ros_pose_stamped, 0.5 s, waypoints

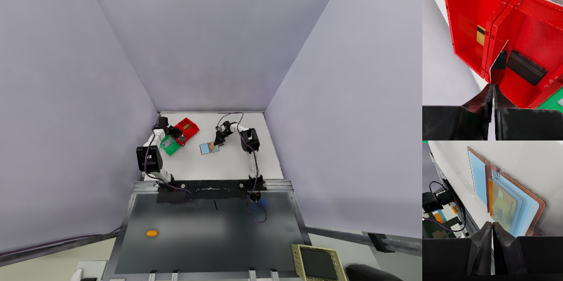R 349 -28 44, -21 80 -57, 13 -55 -82, 0. L 433 295 136, 50 -41 -76, -67 37 -64, 3. Camera -162 13 954, 51 -1 -86, -1 -100 0
right_pose: {position: {x: 0.3492, y: -0.0283, z: 0.0436}, orientation: {x: -0.879, y: -0.107, z: 0.064, w: 0.461}}
right_gripper: {position: 0.0000}
left_pose: {position: {x: 0.4328, y: 0.2953, z: 0.1359}, orientation: {x: -0.458, y: 0.820, z: -0.322, w: 0.124}}
left_gripper: {position: 0.0026}

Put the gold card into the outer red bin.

right_pose: {position: {x: 0.3492, y: -0.0283, z: 0.0436}, orientation: {x: -0.878, y: -0.108, z: 0.063, w: 0.461}}
left_pose: {position: {x: 0.4312, y: 0.3095, z: 0.1492}, orientation: {x: -0.474, y: 0.807, z: -0.306, w: 0.176}}
left_gripper: {position: 0.0000}
